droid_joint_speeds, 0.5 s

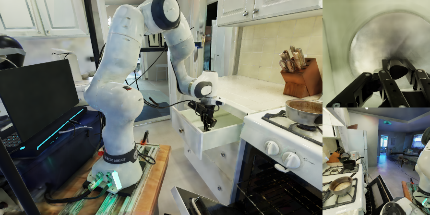R joints 63 25 -10 -130 9 155 14, 329 423 -143, 0 0 -100, -55 84 0, 26. Camera 294 -442 350, -25 89 -38, 97 25 -6

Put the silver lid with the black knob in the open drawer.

[0.00, 0.00, 0.00, 0.00, 0.00, -0.01, 0.01, 0.94]
